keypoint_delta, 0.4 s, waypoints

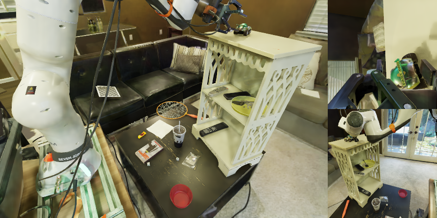R 353 118 829, 92 36 -14, -38 92 -11, 57. Camera 912, -1 59 81, 100 2 0

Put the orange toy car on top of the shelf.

R391463492500506499491512501
